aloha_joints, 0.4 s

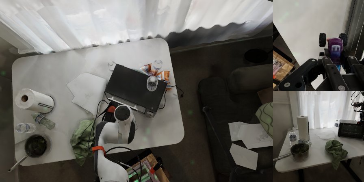R joints -25 -10 -13 -139 -4 128 104, 359 -283 257, -4 2 -100, 67 -74 -4, 25. Camera 261 -321 1553, 17 -7 -98, -52 -85 -2
[-0.439, -0.179, -0.224, -2.428, -0.074, 2.229, 1.813, 0.28]

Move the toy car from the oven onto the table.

[-0.430, -0.179, -0.209, -2.644, -0.084, 2.480, 1.852, 0.00]
